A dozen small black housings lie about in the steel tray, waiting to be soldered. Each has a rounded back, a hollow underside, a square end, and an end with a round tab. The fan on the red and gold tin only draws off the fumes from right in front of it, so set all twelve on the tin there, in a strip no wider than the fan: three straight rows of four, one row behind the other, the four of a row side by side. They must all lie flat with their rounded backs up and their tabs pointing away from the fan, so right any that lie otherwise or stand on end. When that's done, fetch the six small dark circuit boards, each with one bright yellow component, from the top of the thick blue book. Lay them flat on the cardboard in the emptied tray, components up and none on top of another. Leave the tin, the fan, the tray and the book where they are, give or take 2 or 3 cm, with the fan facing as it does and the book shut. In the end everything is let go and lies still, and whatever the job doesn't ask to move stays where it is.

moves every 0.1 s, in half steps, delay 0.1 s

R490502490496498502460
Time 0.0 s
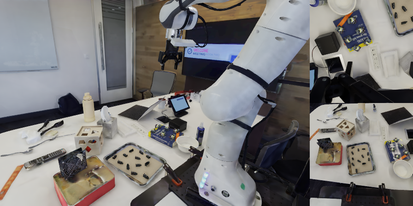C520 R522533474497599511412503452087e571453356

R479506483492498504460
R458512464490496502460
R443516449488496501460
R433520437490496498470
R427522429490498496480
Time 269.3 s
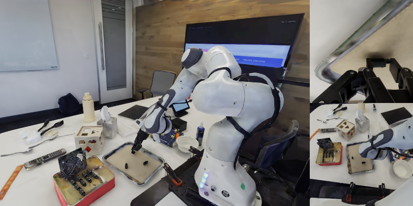C520 R473663452453587488518496402033e565521438

R468476506496458548490
R466476510494460548490
R462476510494460548490
R463480512494466544490
R463484514496472538490
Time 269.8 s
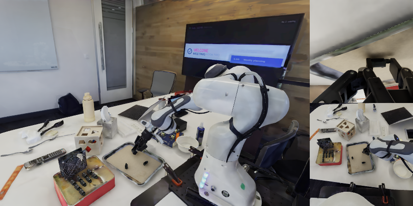C520 R473663450441574466544494410033e590541435

R463488516499482528490e502548492
R467492516503490520490e482516505
R471494515507494512490
R479496515508496508490
R485496515508496504490
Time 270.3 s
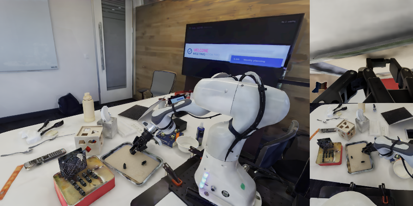C520 R470663450436565460550496414033e593549433

R491496514508498504490e482484509
R493496514508498504490e484484509
R493496514508498504490
R495496516510498502490
R497496516510498500490
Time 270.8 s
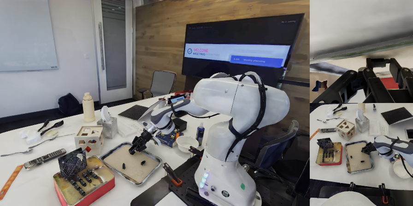C520 R469663450435564459550496414033e592549433

R497496516508498500490
R499496516508498500490
R499496514508498500490
R499496514508498500490
R499496514508498500490
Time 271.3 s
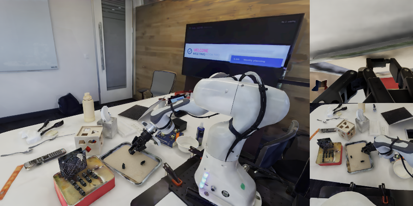C520 R469663451435564459551497414033e591549433

R499496514508498500517
R501496514508498500517
R501496514508498500517
R499492514508500500510
R499490514506500500500
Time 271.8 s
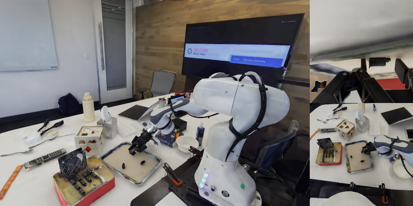C520 R469664451435565460551498414050e591549434

R500490510
R502490504
R502492500
R500494496
R500496494
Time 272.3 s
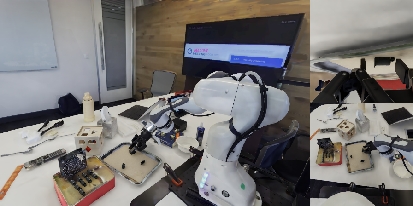C520 R469663453436566461551499414050e590547434

R500496492
R500486492
R500476494
R502466498502510496500
R502460502504518494500e500438508
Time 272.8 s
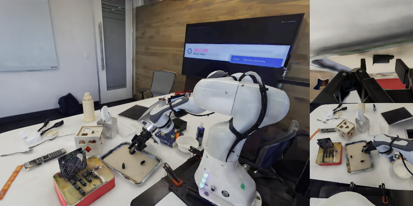C520 R468662453435566462551500414050e589545435

R504466500505530486500e487422513
R508476496505538478500
R510486494505544472484
R506488492505546470484
R504490492503546470487
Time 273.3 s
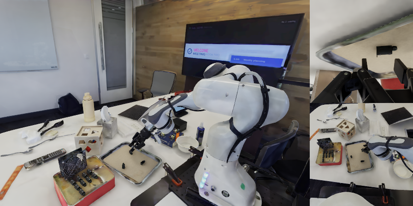C520 R468659454435574481529502404036e583534437

R502488494502548468500
R502488496500548468500
R500486498499548470500
R500486496497548470500
R500486496495548472500
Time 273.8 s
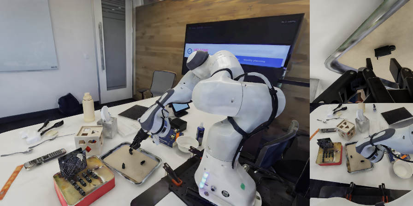C520 R468659454447585502499502400033e560519438

R500490494491550472500
R500492492489550475500
R498496490489550475500
R497498488487552477500
R497502486485552477500
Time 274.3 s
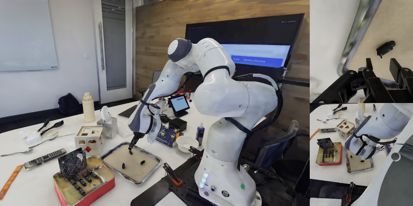C520 R469657455465593513469502405033e535507429

R493504486483552479500
R491508486481550479500
R489512486477550481500
R487514487475552481500
R487518485475552481500
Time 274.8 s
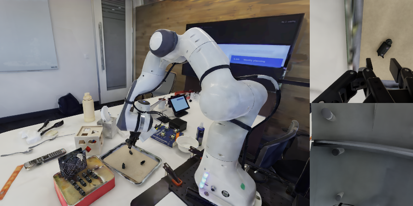C520 R469655455483597516442503419033e515499414

R489522484473552483500
R491526482473552483500e428514423
R497530482471552483500
R505532484469552483500
R509534486475538485500
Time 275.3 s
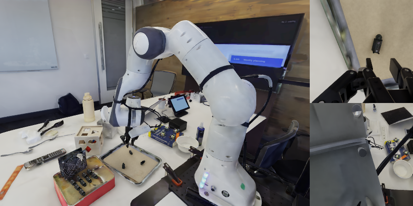C520 R467654455495600507419500441033e503496399

R511538487481522489500
R511542485488512493500
R513546483490506492500
R513546483490504492500
R513544483490504492500
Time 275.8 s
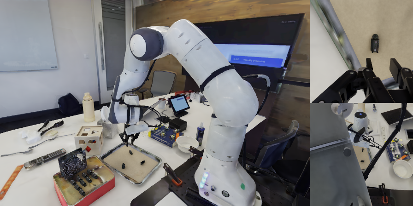C520 R467653454497600503415499448033e500497396

R510538490492502494500
R506528496496500496500
R502516500
R500504502
R500496500
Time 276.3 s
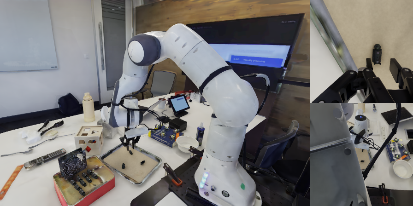C520 R468659453500600500414500449033e499501397

R500492500
R500492498
R500492496
R498492494
R498492494
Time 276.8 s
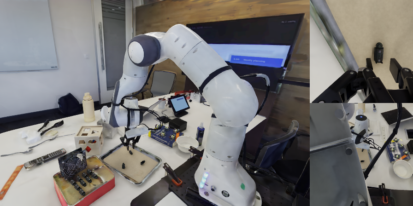C520 R468659454500600500414500449033e499501397

R498494492
R500494494
R502496494
R506498494
R506500496
R506500496
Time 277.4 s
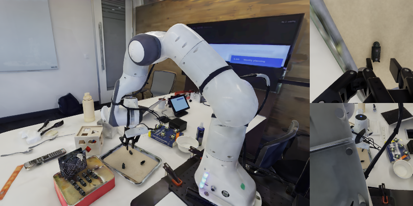C520 R468658453500600500414500449033e499500397

R504500498
hold
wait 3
R502504502
R504508500
R504516500
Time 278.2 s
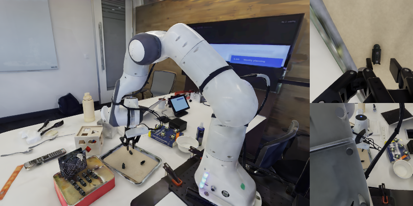C520 R468658452500600499414499449033e500500397

R502522502
R500522504
R500526508
R500530510
R500530510
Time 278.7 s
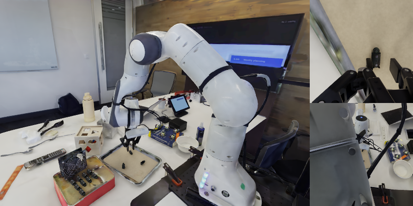C520 R469660451500600498414499449033e500500398

R499530512
R499530512
R496528510
R496528510
R496528510
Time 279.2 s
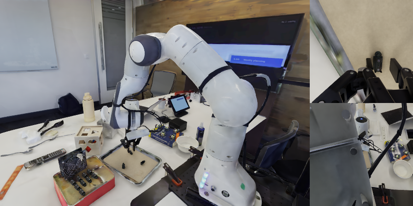C520 R470661451500600498414499449033e500501399

R497526512
R497524512
R495522514
R495520514
R493520514
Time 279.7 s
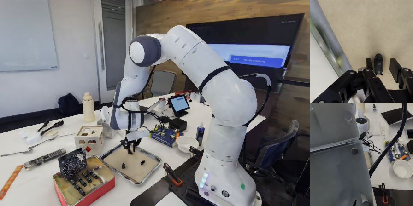C520 R470662450500600498414499449033e499502399

R493520514
R493520512
R494516510
R494510506
R496502504
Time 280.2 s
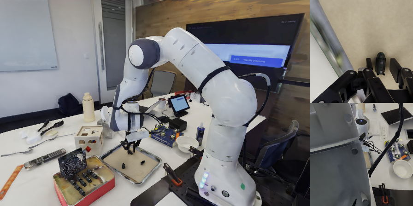C520 R470665452500600500414500448033e499504399

hold
R498494498
R500494498
R502496496
R502496496
R502496496
R502496496
R502496496
R502496496
R502496496
R502496496
R502496496
R502496496
R504496498
R504496498
R504498498
